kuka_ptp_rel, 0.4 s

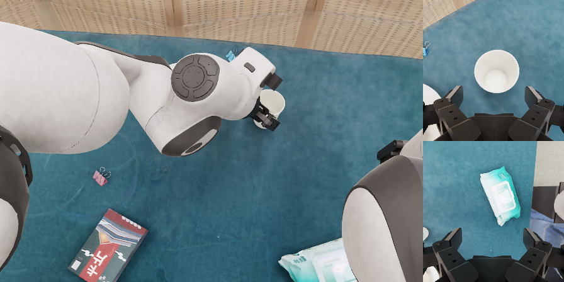R joints 0 -41 1 -154 0 112 46, 327 -245 300, -1 -2 -100, -100 -1 1, 85. L joints -5 32 -19 -121 30 181 -55, 602 -81 100, 41 -33 -85, -64 -77 0, 85. Camera 179 -30 788, 43 5 -90, 12 -99 0

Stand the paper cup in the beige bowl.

L: PTP_REL {A1 -2.95, A2 4.73, A3 1.95, A4 5.44, A5 -0.36, A6 -0.51, A7 0.01}
L: GRIP(84.6)
